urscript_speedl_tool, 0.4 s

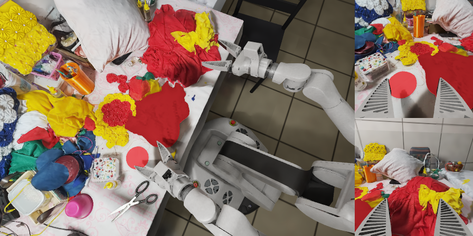R 147 699 502, -79 32 53, 56 0 83, 119. L -120 799 82, -62 57 54, 66 0 76, 119. Base. Camera 866, 0 96 29, 100 0 0

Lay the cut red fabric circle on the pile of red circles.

speedl(in_tool([0.000, 0.000, 0.000, 0.00, 0.00, 0.00]), a=5) # right
rq_move(2) # right
speedl(in_tool([0.000, 0.000, 0.000, 0.00, 0.00, 0.00]), a=5) # left
rq_move(2) # left
set_base([0.012, -0.004, -0.002])
